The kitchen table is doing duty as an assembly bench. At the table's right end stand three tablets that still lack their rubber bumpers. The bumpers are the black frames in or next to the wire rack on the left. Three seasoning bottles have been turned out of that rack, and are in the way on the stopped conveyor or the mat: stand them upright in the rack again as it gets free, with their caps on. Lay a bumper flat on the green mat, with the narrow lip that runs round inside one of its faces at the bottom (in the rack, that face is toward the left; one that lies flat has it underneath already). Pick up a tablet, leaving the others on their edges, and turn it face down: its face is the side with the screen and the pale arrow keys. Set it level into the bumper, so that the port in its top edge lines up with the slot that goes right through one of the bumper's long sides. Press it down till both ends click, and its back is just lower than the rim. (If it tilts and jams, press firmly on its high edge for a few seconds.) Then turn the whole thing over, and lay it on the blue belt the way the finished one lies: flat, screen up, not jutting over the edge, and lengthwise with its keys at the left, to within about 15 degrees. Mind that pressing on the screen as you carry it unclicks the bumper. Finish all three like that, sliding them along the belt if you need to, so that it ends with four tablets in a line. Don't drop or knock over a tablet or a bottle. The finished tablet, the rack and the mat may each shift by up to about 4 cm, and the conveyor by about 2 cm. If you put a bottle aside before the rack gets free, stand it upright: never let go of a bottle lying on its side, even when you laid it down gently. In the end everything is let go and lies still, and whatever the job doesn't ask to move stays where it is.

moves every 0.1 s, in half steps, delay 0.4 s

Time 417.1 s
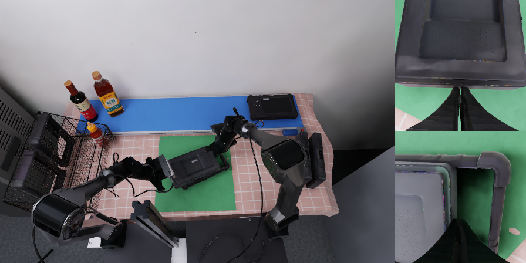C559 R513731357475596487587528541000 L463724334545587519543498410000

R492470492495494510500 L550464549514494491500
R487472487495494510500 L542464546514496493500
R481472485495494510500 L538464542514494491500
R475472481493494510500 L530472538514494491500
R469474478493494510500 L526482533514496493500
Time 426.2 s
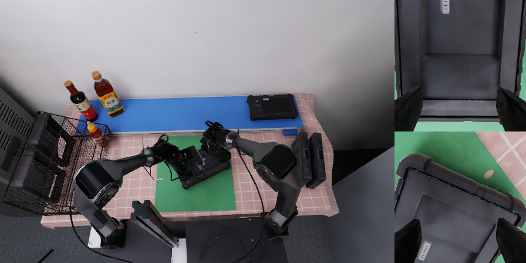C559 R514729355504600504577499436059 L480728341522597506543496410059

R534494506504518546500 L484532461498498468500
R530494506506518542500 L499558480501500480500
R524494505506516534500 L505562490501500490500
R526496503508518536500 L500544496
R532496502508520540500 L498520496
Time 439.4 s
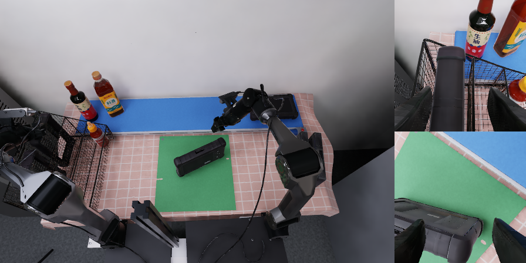C559 R515699373457590506573530562062 L352671360499567574600499503051

R475484471525450487500 L494490504
R477486471523450487500 L498494502
R478488469523450489500
R480490469521450489500
R480492469521452487500
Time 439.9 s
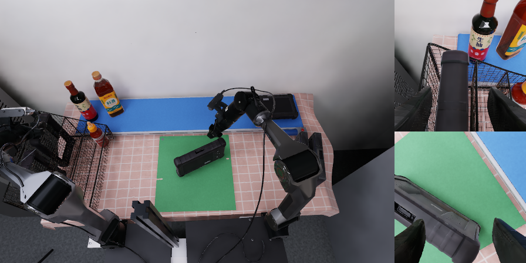C559 R510698369462592506549515586062 L350669361497566575600500504051

R482496469521452487500
R484498469519452487500
R484502469519450487500
R484504469519450487500
R483506471517454487500
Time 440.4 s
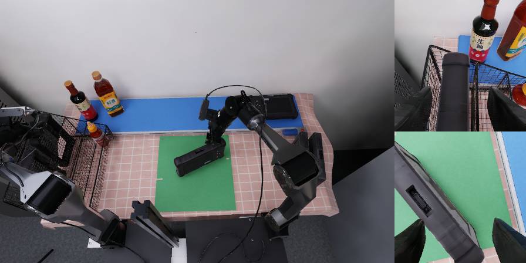C559 R505698363466594506518501598062 L350669361496566575600501504051

R485504477515460489500
R487502483514466491500
R493500490510478493500
R493502490508480494500
R491504489508480494500
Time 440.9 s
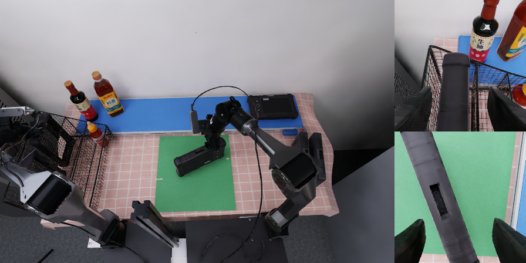C559 R501699358472596505485490598062 L350669361496565576600501504051

R489504489510476493500
R489506489510474493500
R492504494508482494500
R494502498504490496500
R496502502
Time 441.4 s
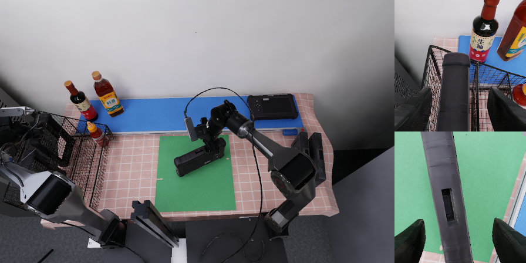C559 R499700356475597506468486594062 L350669361496565576600501504051

R496502502
hold
R496498502
R498498502
R498496502
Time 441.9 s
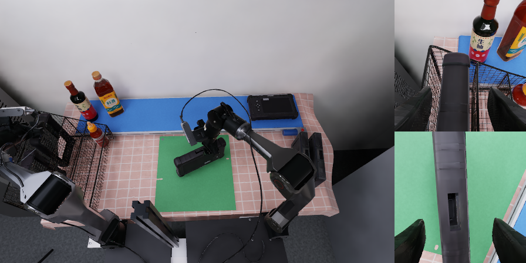C559 R498701354476597506460484590062 L350669361496565576600501504051

R498496502
R498496502
hold
hold
hold
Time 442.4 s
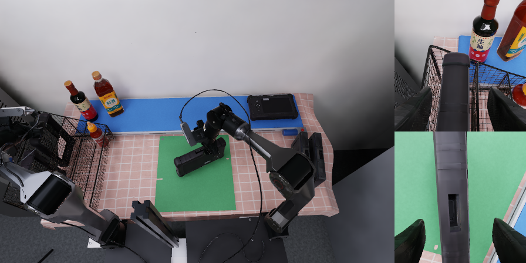C559 R498701354477597507459484590062 L350669361496565576600501504051

hold
R496518496494498496500 L493510510
R492536492488496491500 L485520519502502498500
R493550490486494491500 L485534521
R497556490486494491500 L487542517502502498500
R498556492488496493500 L495546510
R501558490488498493500 L502552506
